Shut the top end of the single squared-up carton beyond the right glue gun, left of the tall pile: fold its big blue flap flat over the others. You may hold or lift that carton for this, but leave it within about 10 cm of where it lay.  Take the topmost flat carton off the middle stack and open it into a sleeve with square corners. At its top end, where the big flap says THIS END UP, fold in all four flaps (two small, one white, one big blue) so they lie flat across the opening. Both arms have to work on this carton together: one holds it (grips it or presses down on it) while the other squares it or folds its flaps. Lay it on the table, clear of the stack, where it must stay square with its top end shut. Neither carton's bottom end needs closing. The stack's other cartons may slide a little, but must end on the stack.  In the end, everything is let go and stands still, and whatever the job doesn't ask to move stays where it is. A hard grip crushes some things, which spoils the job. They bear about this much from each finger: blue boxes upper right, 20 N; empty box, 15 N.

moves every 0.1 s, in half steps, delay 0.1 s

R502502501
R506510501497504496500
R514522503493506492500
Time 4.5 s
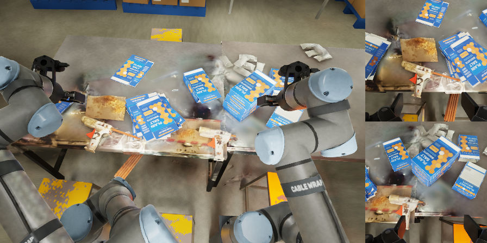C556 R585654371503586551600499495087 L402658376502588547600501494088

R525536504489512486500
R536552505484516478500
R547564504481520472500
R559572504478524464500
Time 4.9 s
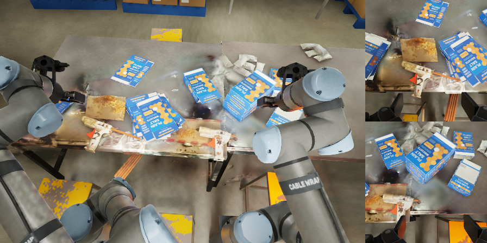C556 R589659372512588546599492490087 L402658376502588547600501494088

R568576504477526457500
R576576506478526448500
R582572507478526439500
R585562510480524431500
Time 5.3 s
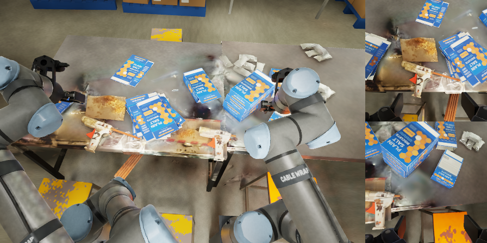C556 R597668372532588535594473481087 L402658376502588547600501494088

R586548517483520424500
R581530526487514417500
R572512540492508410500
R557494555497498406500
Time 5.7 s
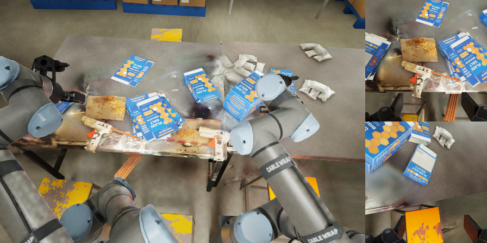C556 R607674374561575525579443476087 L402658376502588547600501494088

R536478573503488403500
R509466590509476401500
R477458610512464403500
R441456627516450405500
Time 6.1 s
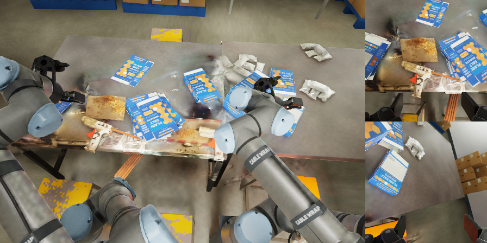C556 R612671382585544529551416479087 L402658376502588547600501494088

R402460641518438410500
R362470649517426416500
R322488651513414423500
R288512647510404433500
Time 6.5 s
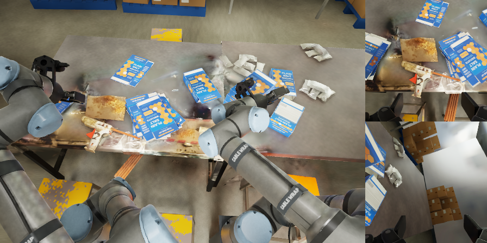C556 R601666399584509553521404482087 L402658376502588547600501494088

R324518609505424451500
R305540597502420458500
R286564583496416464500
R258590570491406466500
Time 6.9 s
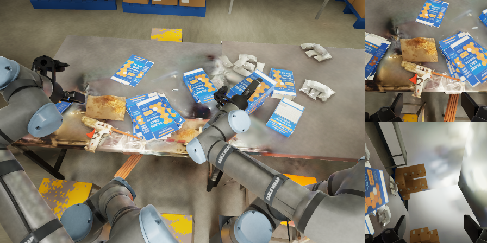C556 R578668413561491579506401484087 L402658376502588547600501494088

R302580551491424475500
R289602532484420478500
R283622514478418482500
R269646493471412483500
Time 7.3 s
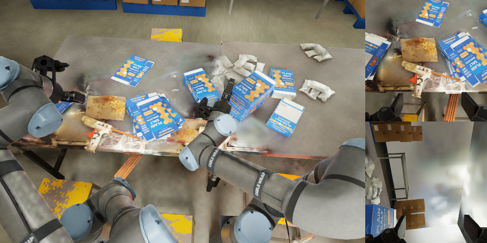C556 R552679420530490595499401489087 L402658376502588547600501494088

R317622488475432487500
R318634469470432489500
R327644451466434491500
R328656433461432493500
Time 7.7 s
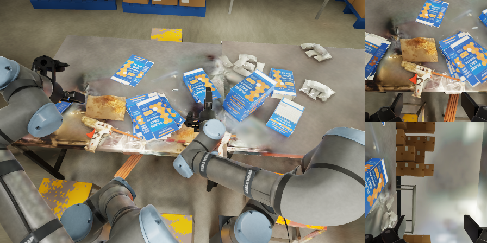C556 R529694418499500600495400500087 L402658376502588547600501494088

R333664418456432493500
R350662406455436495500
R370652403455442495500
R394634404460452495500
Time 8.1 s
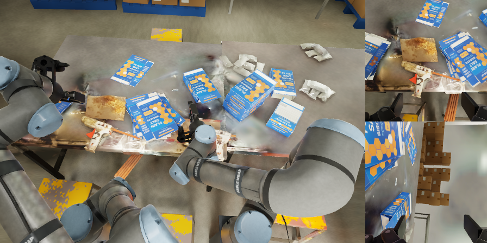C556 R509713408472517594490402515087 L402658376502588547600501494088

R416614414464460495500
R439590427471470496500
R458566447477478497500
R474542464486486497500
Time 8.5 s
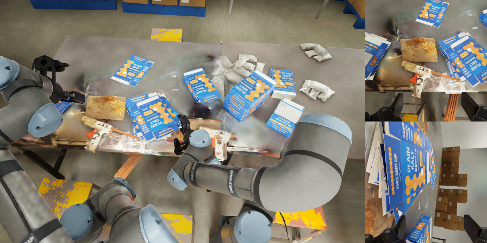C556 R500726399458531585485405527087 L402658376502588547600501494088

R484526478492492498500
R492514489496496500500
R497508494
R497504496
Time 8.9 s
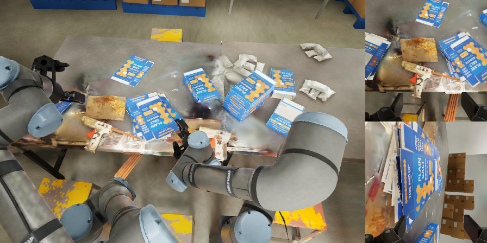C556 R498729396455534583484406530087 L402658376502588547600501494088

hold
hold
hold
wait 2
R500512500500500500463 L500500500500500500460
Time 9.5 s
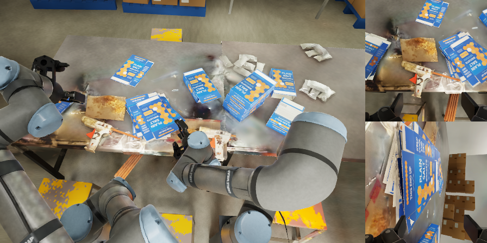C556 R498729396455534583484406530087 L402658376502588547600501494088

R500524500500500500463 L500500500500500500460
R497534501500500500463 L500500500500500500460
R497540501
R497540501500500500477 L500500500500500500460
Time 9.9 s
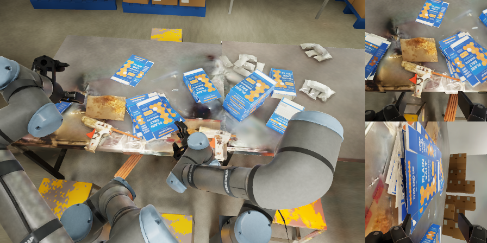C556 R497732396455534582484406530058 L402658376502588547600501494066

R497540501500500500493 L500500500500500500460
R497536501 L500500500500500500460
R497534501 L500500500500500500460
R497530501 L500500500500500500460
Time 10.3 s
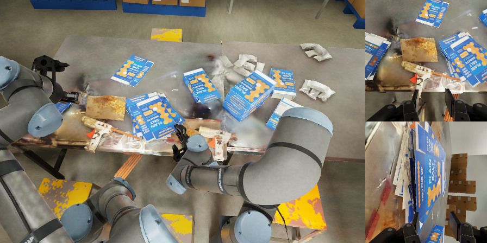C556 R497737396455534582484406530051 L402658376502588547600501494033

R498526504 L500500500500500500468
R496522507 L500500500500500500482
R495518509 L500500500500500500491
R496516512 L500500500500500500495
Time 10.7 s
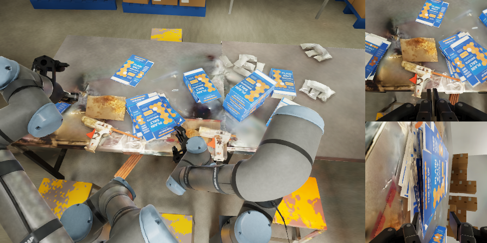C556 R497740396455534582484406530051 L402658376502588547600501494004

R496512512
R496508512
R495504513
R494502512
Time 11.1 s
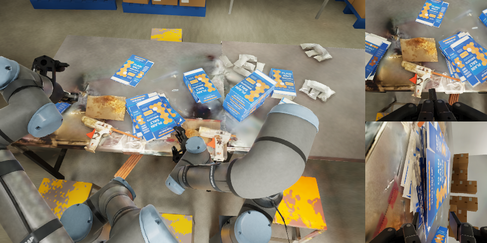C556 R496742397455535582484406531051 L402658376502588547600501494001

R494500512
R494500511
R494498511
R496498512
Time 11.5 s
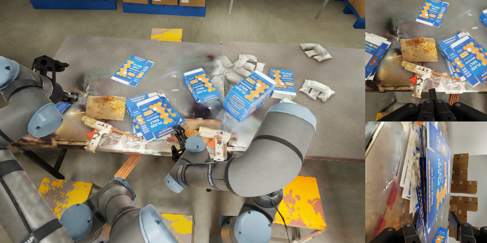C556 R495742398455535582484406531051 L402658376502588547600501494001

R496498512
R497500510
R497500510
R495500509
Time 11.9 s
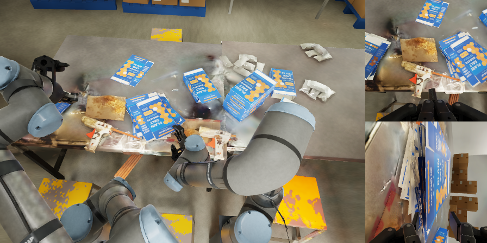C556 R495742400455535582484406531051 L402658376502588547600501494001

R495498509
R495498509
R497498510
R497500510
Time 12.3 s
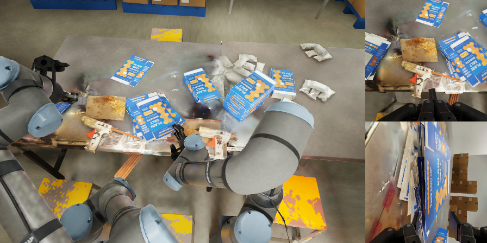C556 R494742400455534582484406531051 L402658376502588547600501494001

R498500508
R499500506
R500498504
R500498504
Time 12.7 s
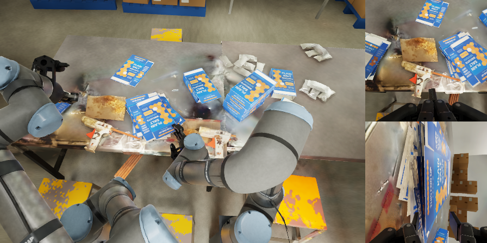C556 R494743401455535582484406531051 L402658376502588547600501494001

R499498502
hold
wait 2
R500500500500502500460
R500500500500502500460
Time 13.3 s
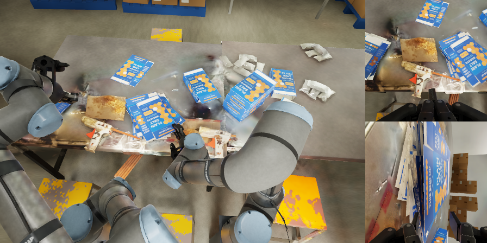C556 R494742401455534583484406530051 L402658376502588547600501494001

R500500500500500500460
hold
R500500500498500499464
R500500500500500500480
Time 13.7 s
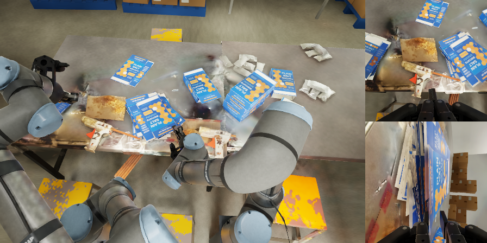C556 R494742401455534583484406530016 L402658376502588547600501494001

R500500500500500500490
R500500500500500500490
hold
hold
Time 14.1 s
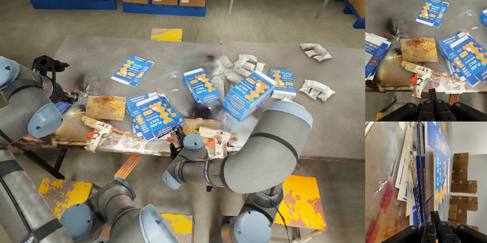C556 R494742401455534583484406531002 L402658376502588547600501494001

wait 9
R503490499494500515498
R504482500491500531498
R506474501486502545498
R505468503483504554498
R505466503481508558498
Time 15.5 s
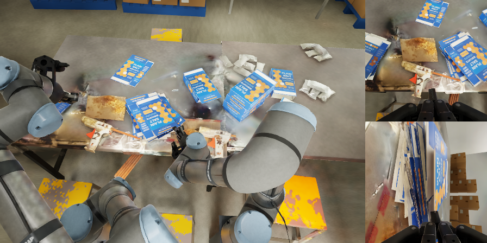C556 R494741401452533582493406534002 L402658376502588547600501494001

R503464504480510560498
R503462504479514561498
R502462505479516561498
R502462505479520561498
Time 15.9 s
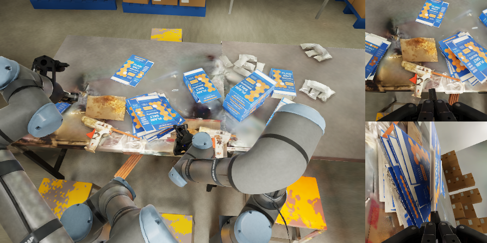C556 R495737402448527581517410541002 L402658376502588547600501494001

R501462507478522560498
R501460507479526559498
R499460506477526558498
R500458509471524555498
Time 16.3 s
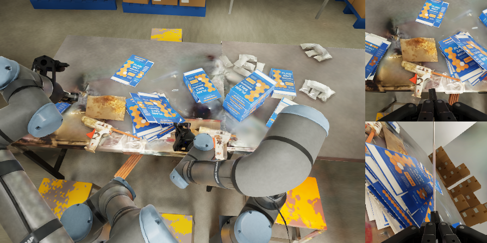C556 R495732403450521584546424546002 L402658376502588547600501494001

R502456510468522553498
R503460511465518554498
R504466509467516555498
R506474510467516555498
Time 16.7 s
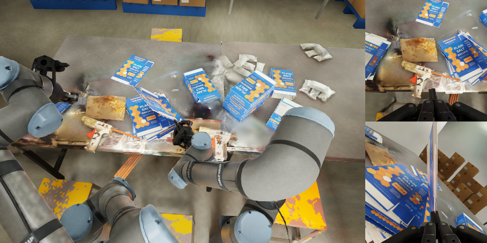C556 R496727404453522586565443550002 L402658376502588547600501494001

R509480509469516556498
R509484509469516556498
R510486507470514557498
R510488507470514557498
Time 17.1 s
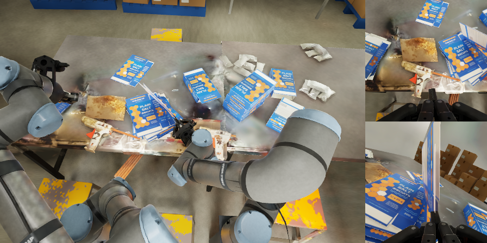C556 R497725405454522586579466551002 L402658376502588547600501494001

R512490508470514557498
R508454506478512543498
R506416505484508530498
R503420504491504518498
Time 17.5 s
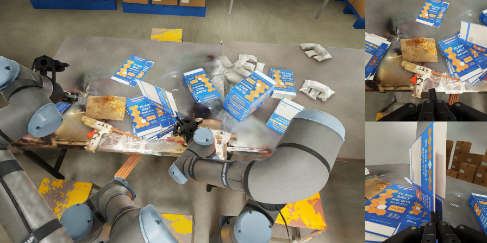C556 R498723406454522586586489549002 L402658376502588547600501494001

R502434501495502509498
R500458500
R500478500
R500488500
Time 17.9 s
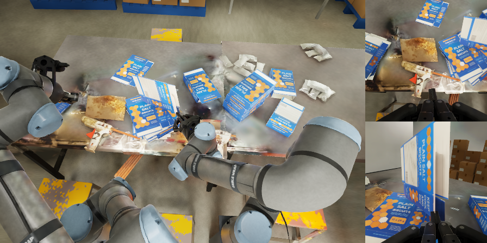C556 R498715406454522586587493549002 L402658376502588547600501494001

R500494500
R500496500
hold
hold
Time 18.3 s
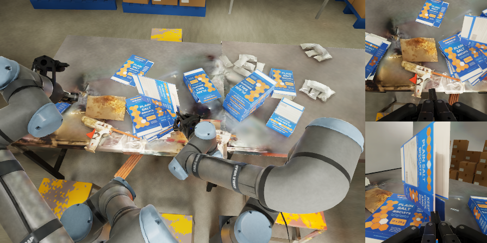C556 R498714406454522586587493549002 L402658376502588547600501494001

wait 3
L501498503
L506492510498498495500
L514482525494496490500
L525472542490492484500
L537464562485490477500
L551458580479486471500
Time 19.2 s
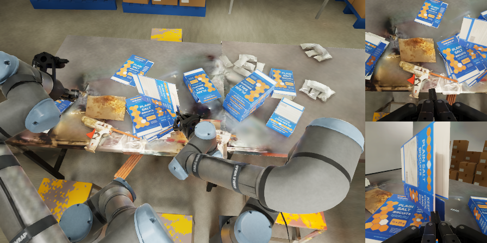C556 R498714406454522586587493549002 L404656379505589545600496496001

L566458599474484468500
L585460619467480467500
L604468633461478466500
L627480645458476469500
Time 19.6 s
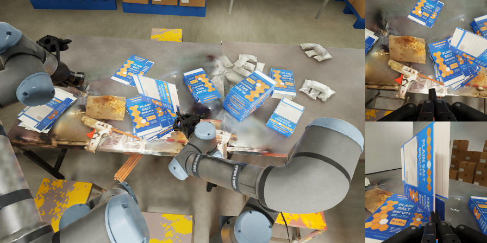C556 R498714406454522586587493549002 L411651390514592537599484503001

L652494654453474473500
L676510655448472478500
L701528652447472484500
L662530613458478490500
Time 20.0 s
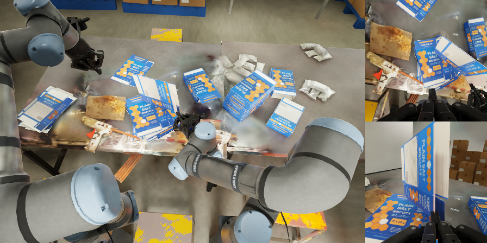C556 R498715406454522586587493549002 L428649407522595521595474517001

L676544603460478495500
L689556592460478499500
L712570586458478503500
L727582575458478507500
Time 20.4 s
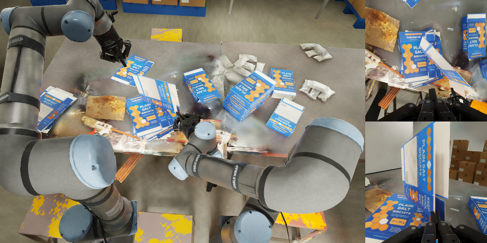C556 R498715406454522586587493549002 L452655423524597504591476533001

L730590561460478511500
L717590543464480513500
L694586526468482513500
L662574514476486512500
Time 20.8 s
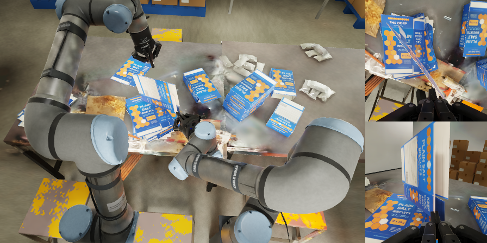C556 R498715406454522586587493549002 L478665430521597490589486544001

L619556505482490509500
L578536502490494506500
L545522501494496503500
L522512500
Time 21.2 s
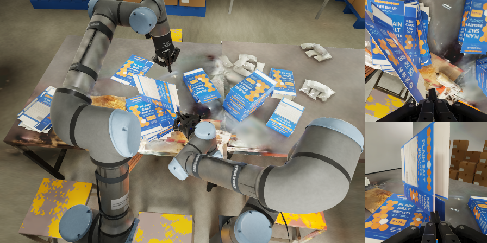C556 R498715406454522586587493549002 L492672431518597484587492548001

L512506499
L506504501
L504502500
hold
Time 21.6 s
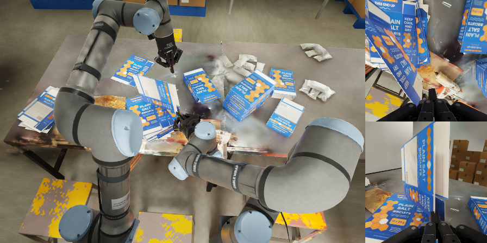C556 R498715406454522586587493549002 L493672431518597483587493549001

hold
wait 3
L495508493
L491518486
L488528480503500499500
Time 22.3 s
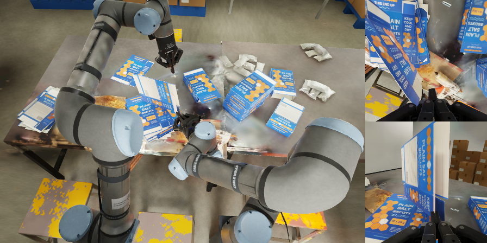C556 R498714406454522586587493549002 L494673430517597483587493549001

L483530476
L482532475
L484526478
L480522478
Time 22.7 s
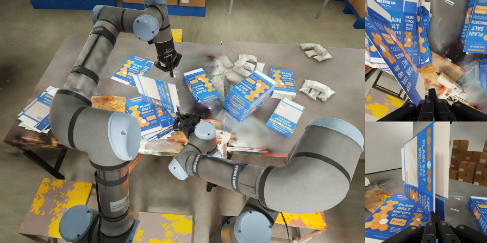C556 R498714406454522586587493549002 L492677428518597484587493549001

L474518477
L467518476
L466514478
L466516478
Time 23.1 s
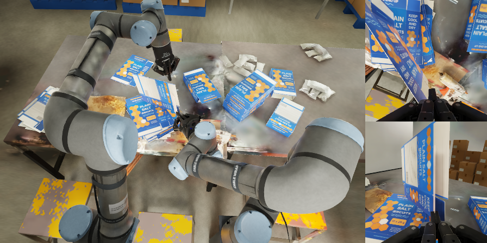C556 R498714406454522586587493549002 L489680425518597484587492549001

L465518477
L465520475
L470516480
L473518479
